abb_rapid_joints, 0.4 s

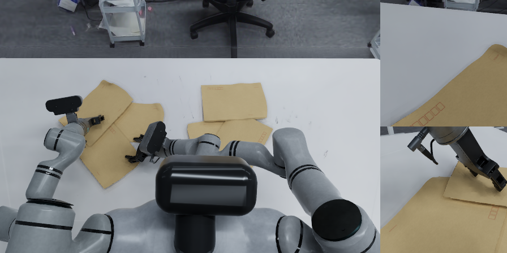R joints 60 120 -153 -58 -128 -12 183, 326 202 20, 25 75 -61, 95 -31 0, 64. L joints -7 -101 97 91 163 57 -210, 433 368 25, 61 13 -78, 21 -98 0, 64. Camera -49 7 944, 45 1 -89, 1 -100 0
T_ROB_R: MoveAbsJ [59.8,120.3,-153.0,-57.9,-127.6,-11.7,182.8], vmax, fine, tool0;
T_ROB_R: g_MoveTo 64.2;
T_ROB_L: MoveAbsJ [-7.5,-101.1,97.2,90.9,162.6,57.2,-209.9], vmax, fine, tool0;
T_ROB_L: g_MoveTo 64.2;

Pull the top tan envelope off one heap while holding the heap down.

T_ROB_R: MoveAbsJ [60.3,120.8,-154.3,-56.2,-126.3,-10.2,182.6], vmax, fine, tool0;
T_ROB_L: MoveAbsJ [-7.4,-101.5,97.5,89.8,162.9,56.1,-209.9], vmax, fine, tool0;
